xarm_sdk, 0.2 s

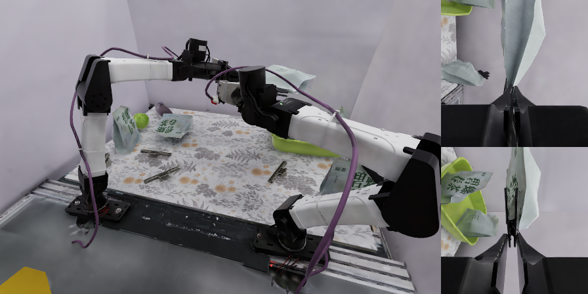R 263 -202 341, 99 2 -11, 11 -10 99, 10. L 376 -120 350, 39 -90 -18, 15 -13 98, 0. Camera -365 -186 576, 80 17 -57, 20 -98 -1
right.set_servo_cartesian([262.7, -201.7, 340.5, 96.2, -6.1, 90.3])
right.set_gripper_position(95)
left.set_servo_cartesian([376.2, -120.4, 349.5, 100.6, 5.0, 24.3])
left.set_gripper_position(1)

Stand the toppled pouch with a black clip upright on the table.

right.set_servo_cartesian([264.6, -202.7, 350.9, 95.3, -6.8, 90.9])
right.set_gripper_position(0)
left.set_servo_cartesian([376.1, -120.4, 349.6, 100.5, 4.9, 24.3])
left.set_gripper_position(0)
